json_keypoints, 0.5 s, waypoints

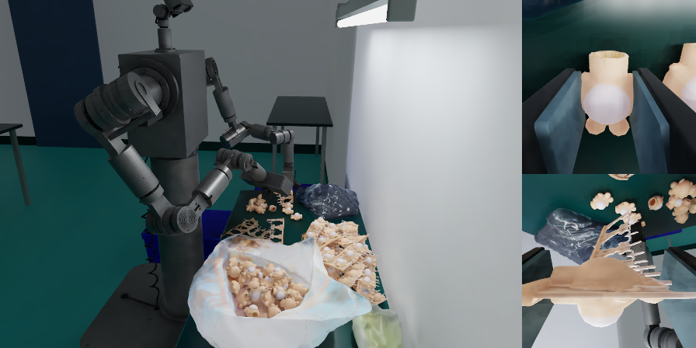R 341 49 195, 27 75 -60, -91 39 9, 56. L 368 360 28, 0 0 -100, 1 -100 0, 23. Camera 418 -1214 715, -10 93 -34, 99 10 0
{"right": {"points": [308.5, -41.8, 266.8, 375.5, 33.8, 191.7, 306.0, 63.7, 198.3]}, "left": {"points": [367.8, 360.3, 148.2, 368.2, 338.5, 28.2, 367.9, 381.9, 28.1]}}

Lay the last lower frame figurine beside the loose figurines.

{"right": {"points": [308.6, -41.8, 266.8, 356.8, 41.9, 193.5, 324.8, 55.7, 196.5]}, "left": {"points": [367.9, 360.1, 148.4, 368.3, 332.5, 28.4, 368.0, 387.3, 28.3]}}
